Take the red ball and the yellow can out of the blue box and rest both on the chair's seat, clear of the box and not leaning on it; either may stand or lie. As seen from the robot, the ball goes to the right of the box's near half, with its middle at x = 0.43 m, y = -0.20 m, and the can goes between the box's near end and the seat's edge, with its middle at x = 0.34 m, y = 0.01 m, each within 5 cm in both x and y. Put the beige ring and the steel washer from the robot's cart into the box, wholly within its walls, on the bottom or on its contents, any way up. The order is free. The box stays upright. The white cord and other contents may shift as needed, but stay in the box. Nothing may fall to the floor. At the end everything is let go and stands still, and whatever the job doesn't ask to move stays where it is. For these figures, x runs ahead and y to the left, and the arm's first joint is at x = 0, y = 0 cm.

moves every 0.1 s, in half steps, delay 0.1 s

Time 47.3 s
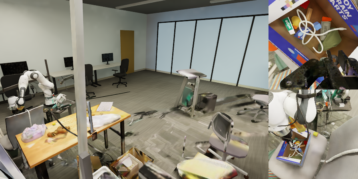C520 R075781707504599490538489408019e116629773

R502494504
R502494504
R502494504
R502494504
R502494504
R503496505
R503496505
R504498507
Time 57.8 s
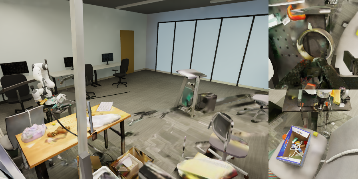C520 R134769769497596527477525406039e130607813

R493560517
R493560517
R495558516
R497544511
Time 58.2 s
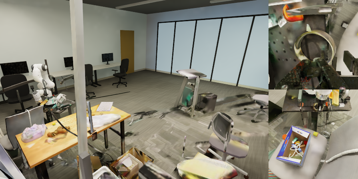C520 R133775770498597526475524406039e131608807

R496530506
R496518502
R496510497
R498508496501496497460
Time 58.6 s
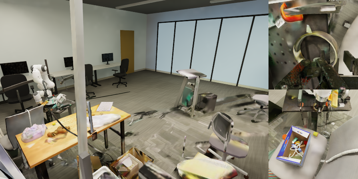C520 R133778772497596527475525406039e133610801

R498506496502498499460
R499506498502498499464
R498504501500498500474
R498502501500500500484
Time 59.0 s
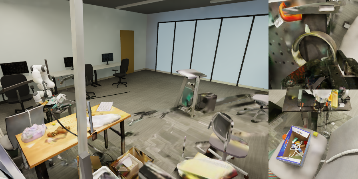C520 R133779771498596527477526406011e133610800

R499500503500500500494
R500498500500500500495
R500498500500500500495
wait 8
R501484497
R501470493
R502438486
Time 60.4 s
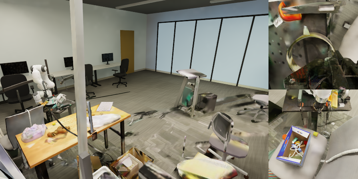C520 R133779771498596527477526406005e133610801

R499406480
R475392456502502504495
R450388433503506505495
R414408407505512509495
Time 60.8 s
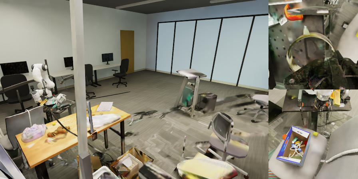C520 R133769767498596528479527406005e130607810

R387432389509516513495
R368462379512516514495
R359486374514516515495
R355508370505514511495
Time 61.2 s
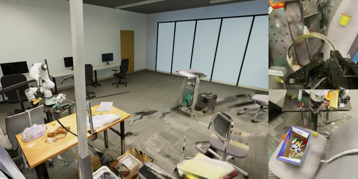C520 R120757750496596528471525408005e127607813

R354524368497514508495
R354536368482514500495
R357544366470516493495
R362554366461514489495
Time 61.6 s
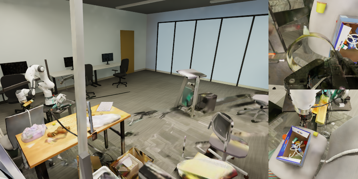C520 R100758730496597522463519409005e125611799

R363560368457514486495
R380574384466508490495
R398586397477504494495
R437592429489500497495
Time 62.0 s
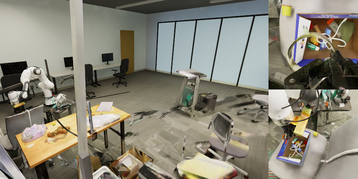C520 R081764713504600501458503409005e119617787

R468594451
R487572471
R494546483
R494522488
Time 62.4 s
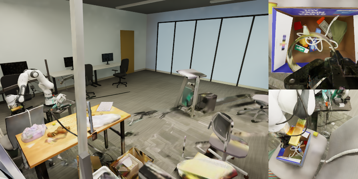C520 R076775707505600499458501409005e115625777

R492510493
R493506495
R494506496
R495508498
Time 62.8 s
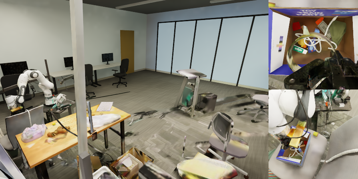C520 R076776705505600498458501409005e114626776

R496508500
R497506499
R500504500
hold
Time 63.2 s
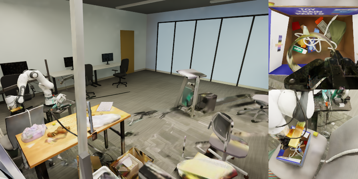C520 R075777705505600498458501409005e114627775

hold
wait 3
R502524499498500501495
R502548499
R504596498496498500495
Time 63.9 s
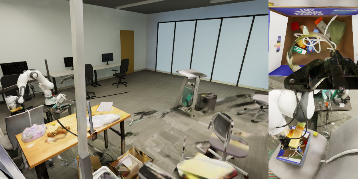C520 R075778705505600497458500409005e113628774

R504634498
R504666498495496498495
R502682495493494499495
R503674492490492498495
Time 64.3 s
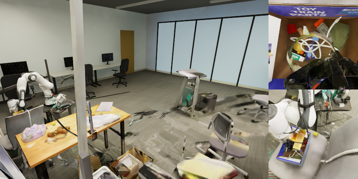C520 R077794705505600495459497409005e109637767

R500662491490492498495
R499624489492492497495
R497594486493494499495
R496564484495494498495
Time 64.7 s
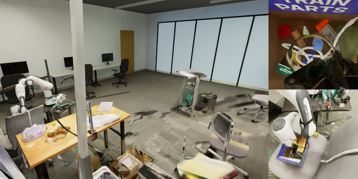C520 R077817706506599491462494407005e100654760

R499546485495496498495
R501528488
R503518492
R504516495
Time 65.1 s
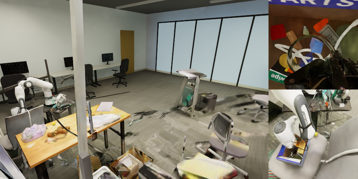C520 R077823705507599489464493407005e097660759

R504514495
R505514497500498500518
R506512499500498500518
R505510502500498500517
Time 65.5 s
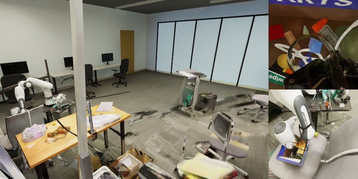C520 R077824704507599489464492407011e096661759

R501504502500500500507
R496494500
R493488499
R495488498
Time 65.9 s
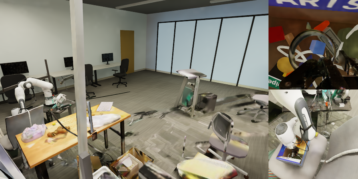C520 R078826704507599489464492407023e096663758

R496490502
R500490504
R500490504
R503492505
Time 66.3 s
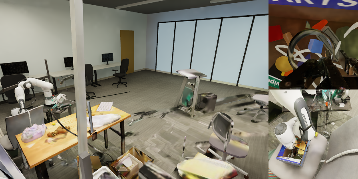C520 R077826704507599488464492407023e096663758

R503492505
R505496509
R505498509
R504498507
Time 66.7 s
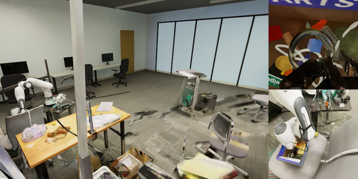C520 R077825704507599488464491407023e096663758

R502500504
hold
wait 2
R498484501
R497466499503502501500
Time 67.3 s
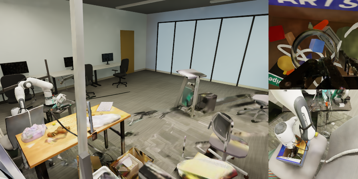C520 R077825705507599489464492407023e096662759

R497440499505504502500
R497418499508506503500
R500378500508510503500
R501348502511512503500
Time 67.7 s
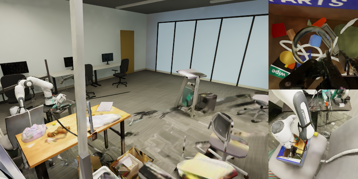C520 R076818704507599491464494407023e099655760

R503320505511512503500
R503302510510512502500
R500296518505508502500
R494298528504506503500
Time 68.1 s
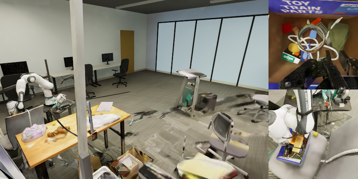C520 R074793703506600495460498408023e109638767

R470320556
R449340580
R427380603501502502540
R415410615501502502540
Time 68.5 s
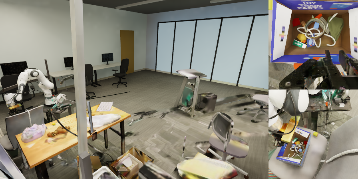C520 R069766710506600496459499409025e114622782

R425440599501500502540
R437458579499498503540
R464476543500496504540
R481488516500496504533
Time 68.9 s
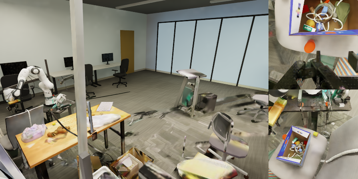C520 R058757725507600496457499410060e113615794

R493494499500496504524
R494498492500496504514
R491498491500496504505
R491496491500496504500
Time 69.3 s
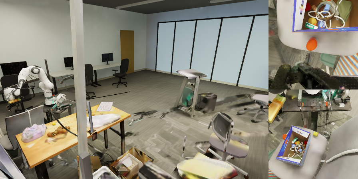C520 R057756727507600496457499410088e113614796

R492496488
R492496488
R494498488
R495500491
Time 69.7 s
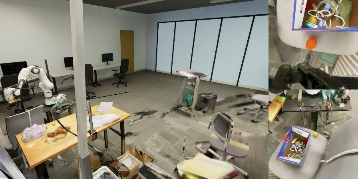C520 R057755727506600496459499409088e113614796

R495502496
R496504497
R497504499
R497504499
R497504499
R497504499
R497504499
R498504501
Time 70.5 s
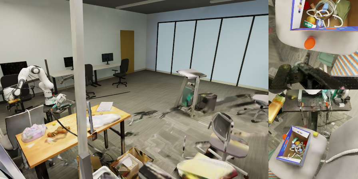C520 R057755726505600496459498409088e113614796

R498504501
hold
hold
hold
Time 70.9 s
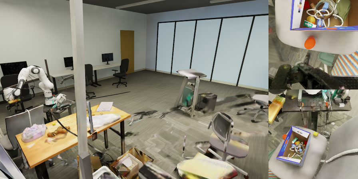C520 R056755726505600496458499409088e113614796

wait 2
R488512513497504499500
R476524528494508496500
R463554555486526489479
R455580579478538484479
R460610597473548478483
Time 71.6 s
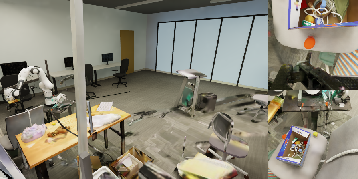C520 R053759729507599492451496413079e111615794

R469630606470554473494
R486646595468558469500
R495656581470558468500
R505664549472554467500
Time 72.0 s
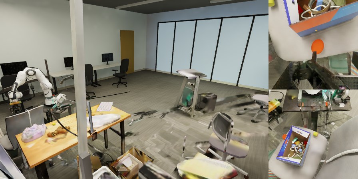C520 R049778745516595474426494433068e098622791

R507670519475548468500
R510664484479532477500
R507658465485516488500
R506630459489506497500
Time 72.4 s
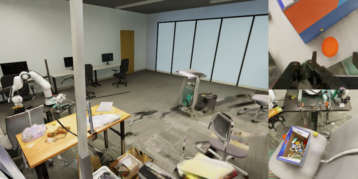C520 R051801751522589461412501453068e081637787

R504602460493500499500
R496560471494500501500
R488528481495500503500
R487508488496500505500
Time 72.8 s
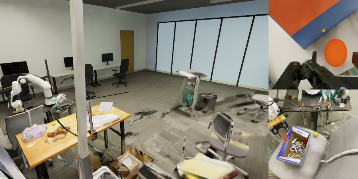C520 R053816747524588459411503454068e074650782

R489496492496500505500
R493494495496500505500
R496496497496500505500
R497496499
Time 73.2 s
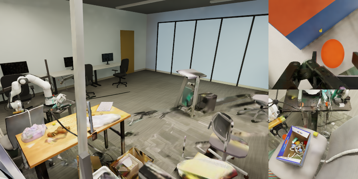C520 R052817746523588458411502454068e073652781

R500496500
R501496502
R501496502
R501496502
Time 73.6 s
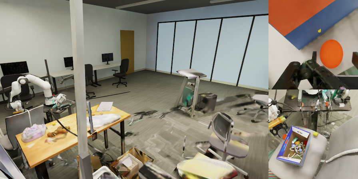C520 R052817746522588457411500454068e073652781

R501496502
R501496502
R503496501
R503496501
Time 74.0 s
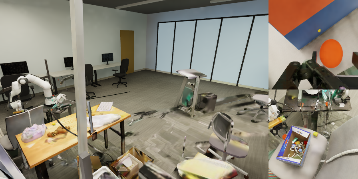C520 R052817746522587457411500454068e073652782

R503496501
R503496501
hold
hold
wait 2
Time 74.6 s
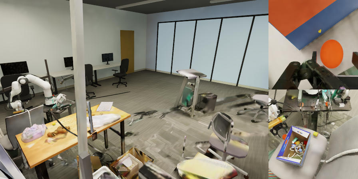C520 R052817746522587457411500454068e073651782

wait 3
R500518496
R502534490
R503548487
R503564487
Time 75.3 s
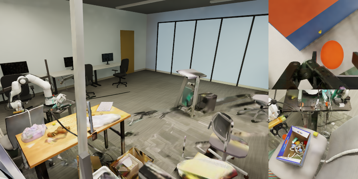C520 R053817745522587457411500454068e073652782

R498568487
R496566488
R493554490
R489540492
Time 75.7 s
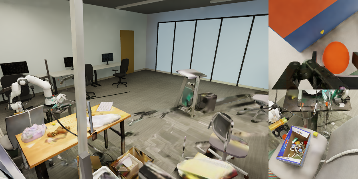C520 R054822744523587457411500454068e072656780

R490530494501500502460
R490522494501500502460
R491520496501500502460
R491520496501500502460
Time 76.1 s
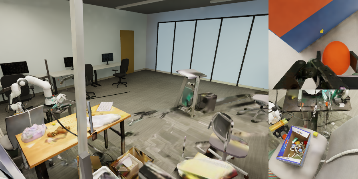C520 R054824744523587457411500454049e071658780

R494520496501500502460
R497516499500500500466
R497514499500500500468
R497512499502500499468
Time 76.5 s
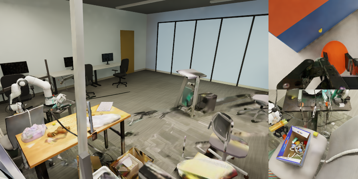C520 R053825744522587456411500454032e071659779

R497512499502500499468
R497512499
R497512499
R497510499
R497510499
R500502496
R504494494
R509496486
R516498478
R516504478
R517512480
R517512485
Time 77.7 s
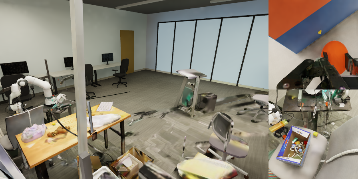C520 R053825742522587457411500454032e071659779

R515512490
R512512494502500499536
R513512495502500499536
R513512495502500499536
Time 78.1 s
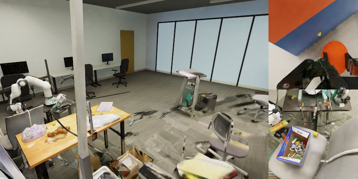C520 R054826741522587456411500454036e072660778

R508506498502498499527
R500498500500498500517
R493490499500500500508
R490488503
